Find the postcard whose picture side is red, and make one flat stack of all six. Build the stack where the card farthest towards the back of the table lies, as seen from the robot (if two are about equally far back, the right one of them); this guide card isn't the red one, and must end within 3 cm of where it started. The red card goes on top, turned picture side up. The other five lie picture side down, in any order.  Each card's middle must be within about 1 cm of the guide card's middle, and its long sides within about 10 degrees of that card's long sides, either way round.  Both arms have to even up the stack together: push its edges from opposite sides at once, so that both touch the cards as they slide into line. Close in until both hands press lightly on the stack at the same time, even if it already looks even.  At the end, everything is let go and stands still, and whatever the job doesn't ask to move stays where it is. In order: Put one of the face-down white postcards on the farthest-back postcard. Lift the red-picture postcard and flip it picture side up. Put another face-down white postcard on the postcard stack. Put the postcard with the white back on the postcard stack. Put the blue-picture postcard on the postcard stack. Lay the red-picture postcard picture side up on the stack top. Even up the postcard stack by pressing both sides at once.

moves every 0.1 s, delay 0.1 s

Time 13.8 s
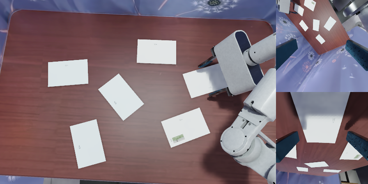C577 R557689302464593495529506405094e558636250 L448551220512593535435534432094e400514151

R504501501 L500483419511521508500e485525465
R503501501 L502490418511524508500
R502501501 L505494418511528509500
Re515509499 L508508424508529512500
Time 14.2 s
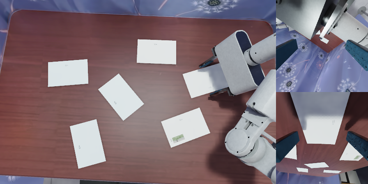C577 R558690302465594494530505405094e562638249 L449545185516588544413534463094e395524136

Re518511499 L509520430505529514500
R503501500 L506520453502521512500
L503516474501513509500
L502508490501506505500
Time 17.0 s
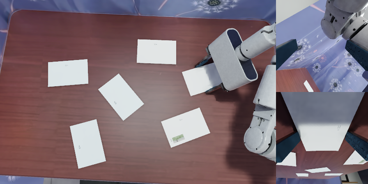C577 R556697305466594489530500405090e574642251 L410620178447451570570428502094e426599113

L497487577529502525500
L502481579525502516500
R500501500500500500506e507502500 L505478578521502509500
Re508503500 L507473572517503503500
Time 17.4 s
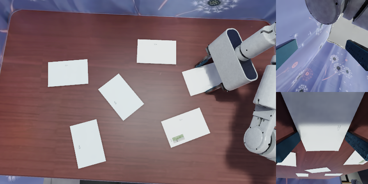C577 R556697305466594489530500405090e575642251 L409615210470416546588457478094e423635126

L507470567515504500500
L505477546510503499500
L504484528506502499500
L502493512e497509512
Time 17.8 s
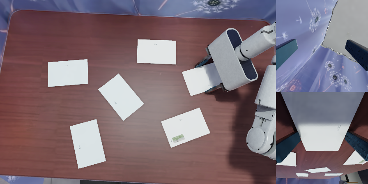C577 R556697305466594489530500405090e576643251 L411605233472409531587462468094e426653145

L501498503e494504503
hold
hold
hold
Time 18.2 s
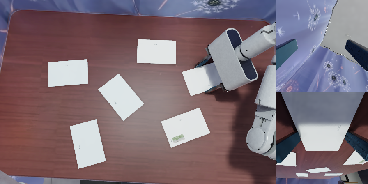C577 R556697305466594489530500405090e576643251 L412604236473409530586463466094e426655149

R499496499 L502495509501501499500
R498491499500501501500 L503489518502502498500
R488485499500503505500 L507477539504505497500
R478480499499505508500 L511467556506508496500e503523556
R466477499499507513500 L516466568502512497500e498522560
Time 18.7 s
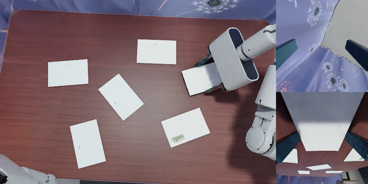C577 R554693305463592489527500404090e575643251 L414597248471409528583461460094e428659159

R458477498499509518500 L520469574498515498500
R458475497499511523500e488507490 L523482577492516499500
R462474496498512526500e490510487 L525492579488517499500
R471474495497511526500 L529502579484519499500e488507535
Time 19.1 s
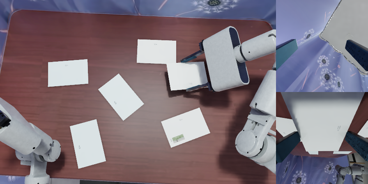C577 R538682304437577496512504401090e569643248 L422587280475412541571455446094e428665180

R478473495496511526500 L531506578482519498500e485506534
R480476495496508520500 L534515575479520497500
R479478495498505513500e495507489 L537521572477521496500
R483485496499502507500e502509491 L539529568475521496500
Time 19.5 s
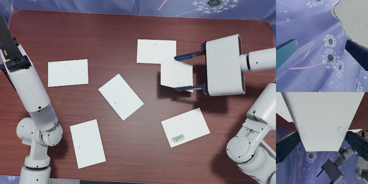C577 R528672302415553503497500400090e564645244 L436592313489429570552436443094e424667194

R489493497 L539535565474520495500
R495497499 L541541560471521495500
R498499500 L543545556469522496500
Re514510496 L545549542466523497500
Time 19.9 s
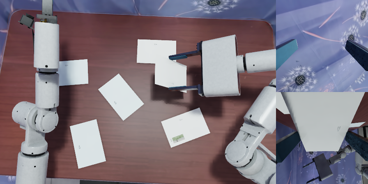C577 R524669302413550503496500400090e564647242 L454609340512464593532413462094e425665206

Re518512495 L547553529464525497500
R502501499 L533557512462521496500
L517559501460516497500
L504556488458510495500
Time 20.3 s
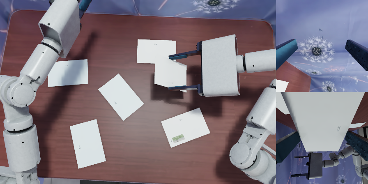C577 R524669302413550503496500400090e568650241 L470634350542516590521402507094e426660223

Re516509496 L494550479456504494500e488478547
Re518510496 L483546468455498495500e478480545
L473543462457494498500
L474530456457489497500
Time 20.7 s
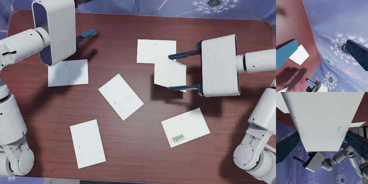C577 R524668302413550503496501400090e571651241 L466656340548563561513426566095e424650240

L476518453457486496500e491473533
L476509452461484498500e486477529
Re514506497 L472505452464483501500
Re514506497 L480501465476488501500
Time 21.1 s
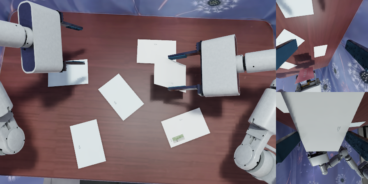C577 R523668302413549503496500400090e571652240 L455664319542588523492478597095e421641252

L488500478486493501500
L494500490493496500500e491498504
L498500497e492500502
hold
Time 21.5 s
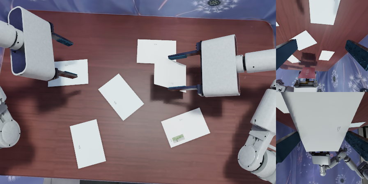C577 R524668302413550503497501400090e574653240 L450665311540591509482498598095e420638255

hold
hold
hold
hold
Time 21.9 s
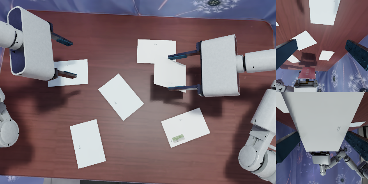C577 R524668302413549503496500400090e574653240 L450665311540591509482498598095e419638255

hold
R498503505
R497505510
R495509515498502497500
R493512520496503496500
R493513521495503494500
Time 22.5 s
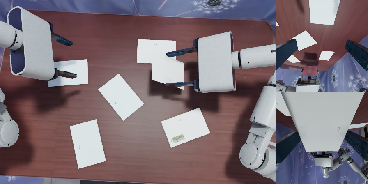C577 R522671305414551503495499400090e575652241 L450665311540591509482498598095e419638255

R493513521495502492500
R494512520496502490500
R494511519497502489500e503485516
R495511517498501488500e503483516
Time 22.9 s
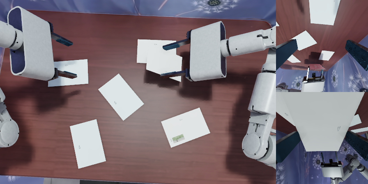C577 R519677315422562503490491401090e574645249 L450665311540591509482498598095e419638255

R495511516499500488500
R496511516500499488500
R496510514500498488500
R496509512501498488500
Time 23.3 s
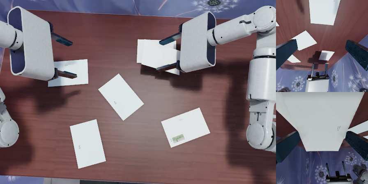C577 R518683322434575501489492401090e574637255 L450665311540591509482498598095e419638255

R497509512502498489500
R497509511502498489500
R497509511502498489500
R497509509503497490500
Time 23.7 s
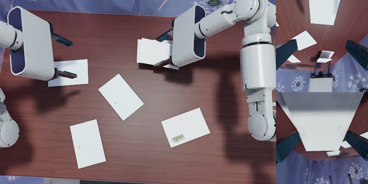C577 R516687326447585501490495401090e572629260 L450665311540591509482498598095e419638255

R498508508503497491500
R498509508503498491500e498482508
R498509508503498492500
R499509506503497494500
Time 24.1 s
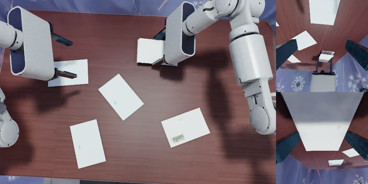C577 R515691329459591503494500400090e569621263 L450665311540591509482498598095e419638255

R499508504502498495500
R499508502501499497500
R499506502
R499503501
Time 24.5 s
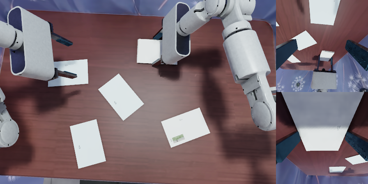C577 R515695331465594504496503400090e568617264 L450665311540591509482498598095e419638255

hold
hold
hold
R500500500500500499514 L504503498500501500500
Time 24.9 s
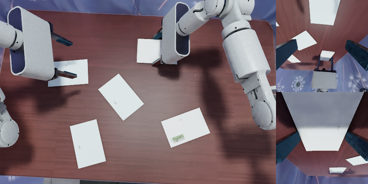C577 R515695331465594504496503400090e568616265 L450665311540591509482498598095e419638255

R500500500500500499505 L509505496500503500500
R502496499500498502500 L517509492501510501500
R503491498500496503500 L523512488502516501500
R507487493500490509500 L528516484503526500500e491503499
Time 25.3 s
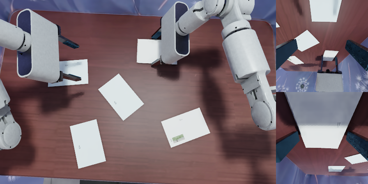C577 R514694331464593504499504400094e569617264 L455667309539592507492496600095e420638254

R511485489501484514500 L531518483503534500500e487499504
R518486485504478518500 L530521483501537500500
R521484481508472521500 L531521483501538499500
R519489485518480510500 L529523484499534499500
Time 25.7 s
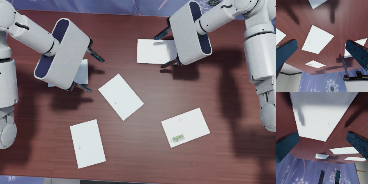C577 R519687325444583495527512404094e577626263 L468676301539592489542494591095e419637256

R509495492516493502500 L516513491499518500500
R505499486521494498500 L516513492499517500500
R507497492524505489500 L517521491498518500500e505483509
R506499493521517481500 L515523492498514500500e505484508
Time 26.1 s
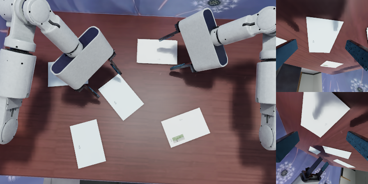C577 R525683322443581513537539416094e582642253 L477684296533591475570495571095e422631258

R514490492505523482500 L507517497499508500500
R524481488489527487500 L503511499
R531475486478521496500 L501505500
R533473483473514505500
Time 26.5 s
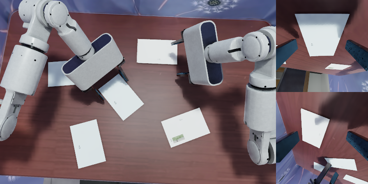C577 R533679317469592524517531406094e578646247 L480690295531590470577495564095e423627260

R532476485477509507500
R528480486483505506500
R520487489490503504500
R513492493496502501500
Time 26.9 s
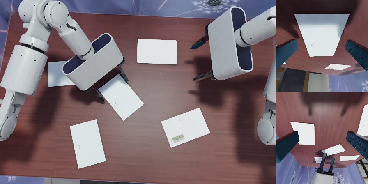C577 R545670310463593501505503400094e580637257 L480690295531590470577495564095e423627260

R506497496
R502499500 Le495499502
Le495499502
hold
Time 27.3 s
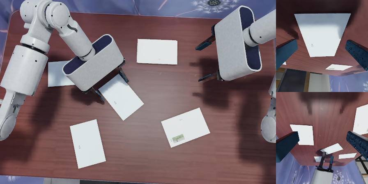C577 R547668309462593499504500400094e582636258 L480691294530591470577495564095e423627260

hold
hold
hold
hold
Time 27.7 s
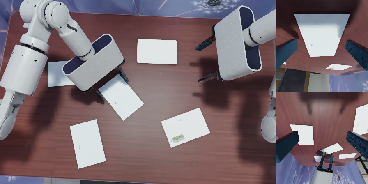C577 R547668309462593499503500400094e582636258 L480690294530590470577495564095e423627260

hold
hold
L500504500
L499508500500499499500
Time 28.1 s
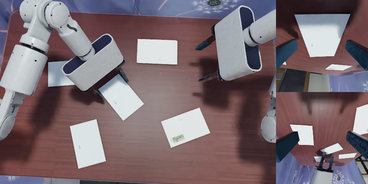C577 R547668309462593499503500400094e582636258 L480691295530591470577495564095e422627260

L499510500
L499511499
L500509500
L501507500
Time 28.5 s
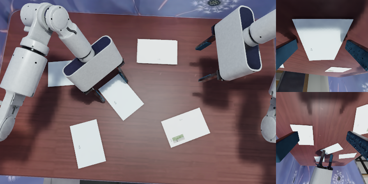C577 R547668309462593499503500400094e582636258 L479694295531590471576495565095e422628260

L502503501
L503501502
L503501503
L504501503
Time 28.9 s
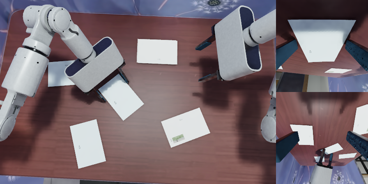C577 R547668309462593499503500400094e582636258 L480696295531590470576495565095e422628260

L503500503499500501500e501488506
L503500502e502485507
L502501502499500501500
L501502501499500502500
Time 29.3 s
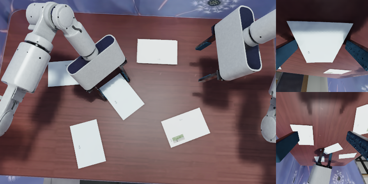C577 R547668309462593499503500400094e582636258 L481696297530590469576497565095e424622262

hold
L501501501499501501500
L501501501499501501490e505489503
L501499501500500500490
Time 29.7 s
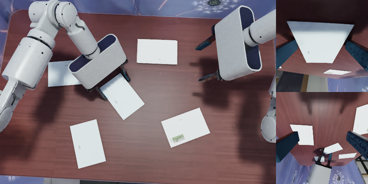C577 R547668309462593499503500400094e582636258 L481697297528590468576500565093e426618264

L501500500500500500494
L500501499500500500495
L500500500500500500495
L500501500500500500505
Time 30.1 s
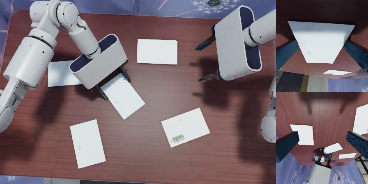C577 R547668309462593499503500400094e582636258 L482697297528590468576500565091e427617264

hold
hold
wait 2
L500495500500499499500
L501490500
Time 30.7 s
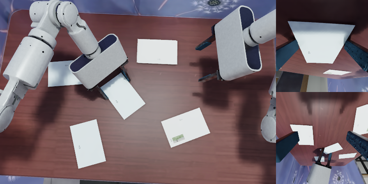C577 R547668309462593499503500400094e582636258 L482696297528590468576499565091e426618264

L504483500499492495500
L508477502499486491500
L511478500496480485500
L515477502494475481500
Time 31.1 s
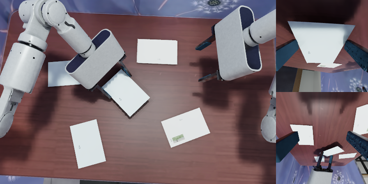C577 R547668309462593499503500400094e582636258 L485688298542586472564493576091e421628260

L517479503492473479500
L521480503490474478500
L524480503489476477500e498534469
L526479504488478477500e502529468
